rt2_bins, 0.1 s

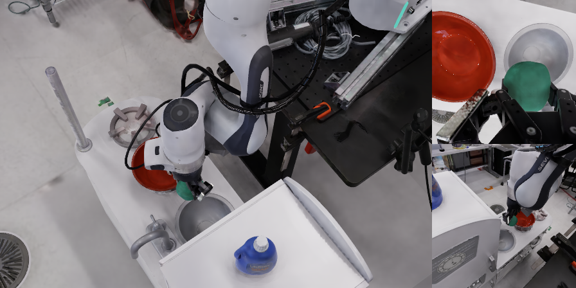R 586 74 134, 1 2 -100, -25 97 2, 51. Camera 814 553 1381, -25 -39 -89, -84 54 0

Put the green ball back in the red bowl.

0 131 111 126 128 128 122 226
